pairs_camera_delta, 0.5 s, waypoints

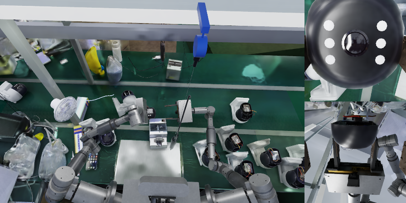R 98 73 1248, -100 6 -1, 6 99 -14, 78. L -34 76 1220, 23 14 96, 10 98 -17, 73. Camera 1376, 1 -55 -83

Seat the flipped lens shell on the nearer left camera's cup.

R: position x=+34 y=-8 z=+15 rotation rx=+39.0 ry=-1.9 rz=+0.6 | L: position x=-91 y=+42 z=-6 rotation rx=+1.7 ry=-12.5 rz=-31.5 grip=-11
